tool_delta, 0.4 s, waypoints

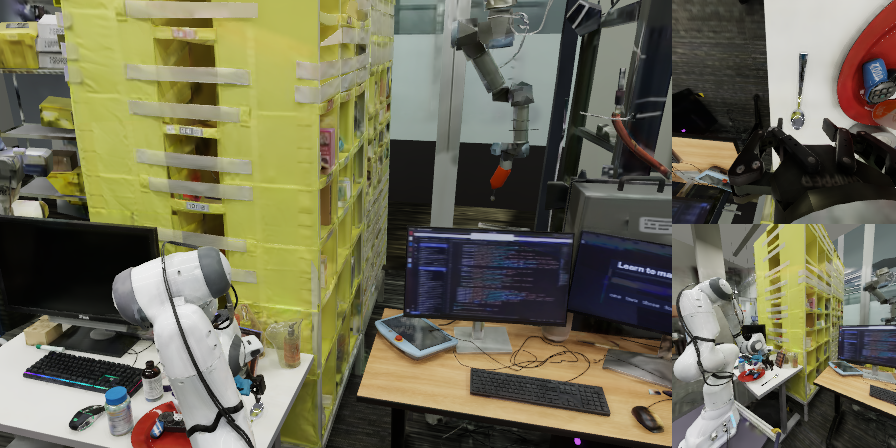R -265 999 1224, 14 97 21, -97 9 22, 71. Camera 1107, 0 34 94, 100 0 0

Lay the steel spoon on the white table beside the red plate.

R495500494499499498501
